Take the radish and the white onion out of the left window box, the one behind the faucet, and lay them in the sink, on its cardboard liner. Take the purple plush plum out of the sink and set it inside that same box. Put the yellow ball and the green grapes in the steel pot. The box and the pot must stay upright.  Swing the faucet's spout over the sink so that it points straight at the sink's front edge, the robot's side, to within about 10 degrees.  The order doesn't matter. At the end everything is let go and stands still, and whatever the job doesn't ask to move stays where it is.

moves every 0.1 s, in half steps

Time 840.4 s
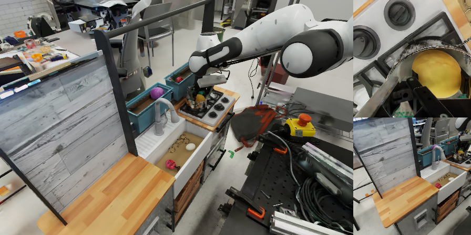C540 R533660461497600501407497464057e592550365

R503500499499498497514
R503500499499498497509
R503500497
R503500497
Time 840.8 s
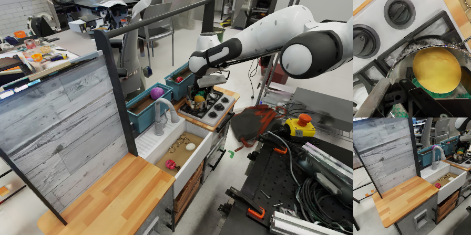C540 R533660462497600501407498463068e592550365

R503498497
hold
R501484498
R501468498
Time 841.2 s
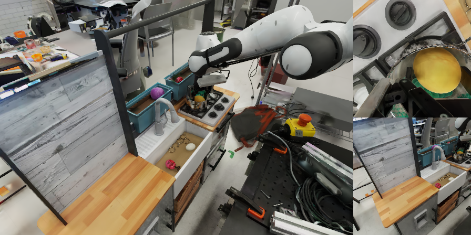C540 R533659462498600501407498463068e592550365

R503440497
R504414495
R512386485
R520370476
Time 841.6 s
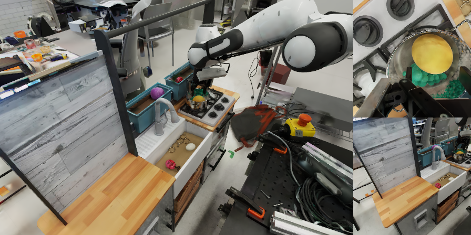C540 R532649464497600503407498463068e592544365

R537374461495500496500
R550384449495500496500
R557400441495500496500
R562412440494500498500
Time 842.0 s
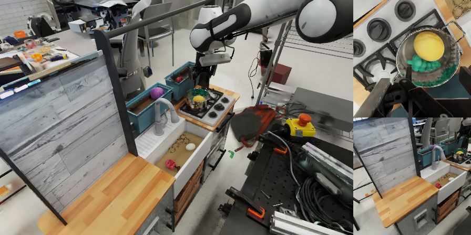C540 R533635463497600502407498463068e593529364

R552440449
R542466458
R532486467
R525496475
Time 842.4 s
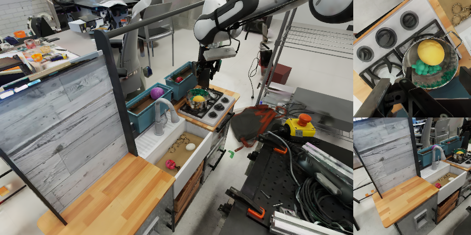C540 R538628459498600500407499464068e595518362

R520498482
R517494485
R518496481
R519504478
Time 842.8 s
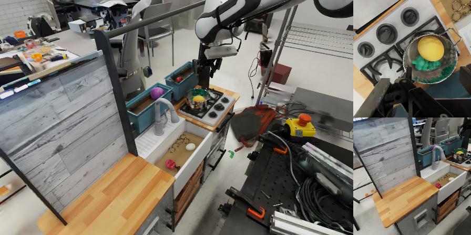C540 R538625460497600503407498463068e595516361

R518516475494498498500
R515526478494500498500
R508526484
R501518492
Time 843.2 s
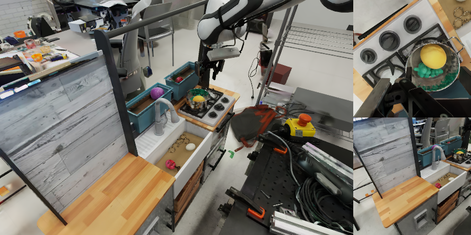C540 R541627457498600501407499463068e596513360

R496508499
R494500504
R493498506
R493498506
R493498506
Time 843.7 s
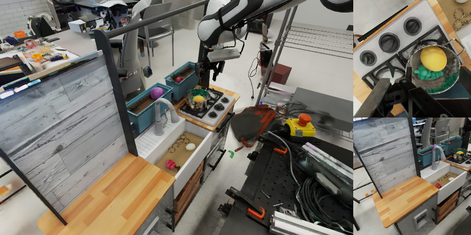C540 R541627456498600500407498463068e596513360

R493498506
R496498505
R497500503
R497504501
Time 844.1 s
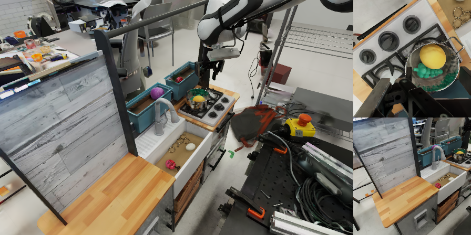C540 R540627457497600501407498463068e596513360

R497504501
R498504499
R500504500
R500506500
R500504500
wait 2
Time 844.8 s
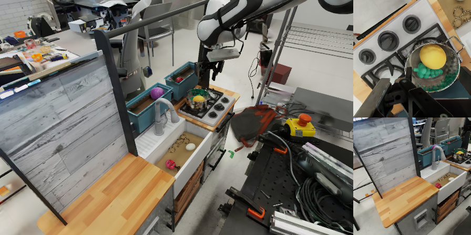C540 R540627457498600501407498463068e596514361

hold
hold
hold
hold
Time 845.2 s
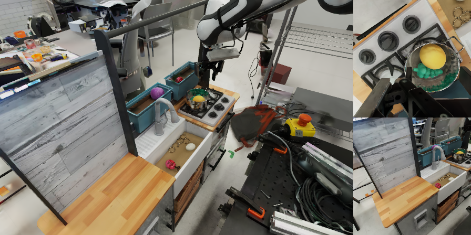C540 R540627457498600501407498463068e596514361

hold
hold
hold
hold
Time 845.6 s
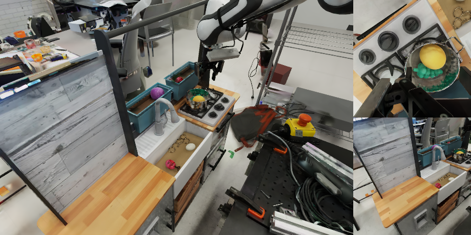C540 R540627457498600501407498463068e596514361

hold
hold
hold
hold
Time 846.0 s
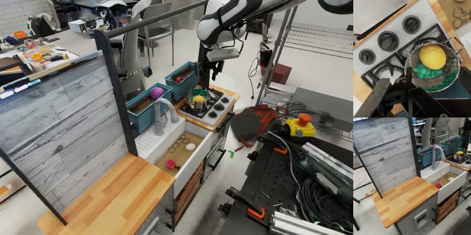C540 R540627457498600501407498463068e596514361

hold
hold
hold
hold
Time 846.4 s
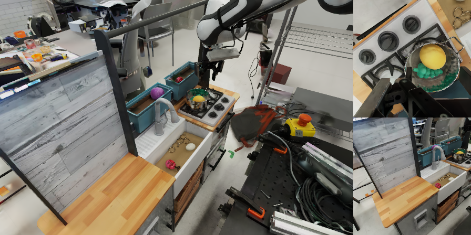C540 R540627457498600501407498463068e596514361

done
